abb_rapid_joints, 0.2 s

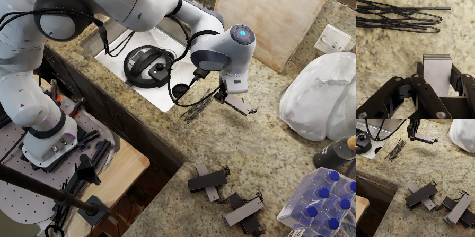R joints -19 30 -30 -104 19 129 35, 470 451 217, 1 -1 -100, 4 100 -1, 35. Camera 627 -63 1157, -24 33 -91, 81 59 0
MoveAbsJ [-19.0,30.4,-30.2,-103.7,19.0,129.5,35.4], vmax, fine, tool0;
g_MoveTo 34.6;

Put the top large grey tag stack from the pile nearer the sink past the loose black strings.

MoveAbsJ [-20.9,37.8,-26.8,-97.5,22.2,130.1,33.2], vmax, fine, tool0;
g_MoveTo 0.3;
